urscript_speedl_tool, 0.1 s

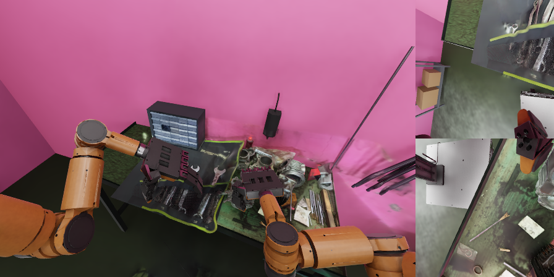R 160 678 422, -9 98 -20, -61 -21 -76, 91, tips -87 -56 161, -145 -170 140, -113 -183 142, -37 -90 43, -19 -109 36. L -167 574 391, -44 88 -16, 64 43 64, 151, tips -95 46 167, -183 207 115, -159 231 111, -36 90 43, -18 109 35. Base. Camera 756, 0 64 77, 100 1 0

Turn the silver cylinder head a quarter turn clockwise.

speedl(in_tool([0.000, 0.000, 0.000, 0.00, 0.00, 0.00]), a=5) # right
rq_move(102) # right
set_thumb([0.000, 0.000, 0.000]) # right
set_index([0.000, 0.000, 0.000]) # right
set_middle([0.000, 0.000, 0.000]) # right
set_ring([0.000, 0.000, 0.000]) # right
set_little([0.000, 0.000, 0.000]) # right
speedl(in_tool([0.000, 0.000, 0.000, 0.00, 0.00, 0.00]), a=5) # left
rq_move(0) # left
set_thumb([0.000, 0.000, 0.000]) # left
set_index([0.000, 0.000, 0.000]) # left
set_middle([0.000, 0.000, 0.000]) # left
set_ring([0.000, 0.000, 0.000]) # left
set_little([0.000, 0.000, 0.000]) # left
set_base([0.000, 0.000, 0.00])
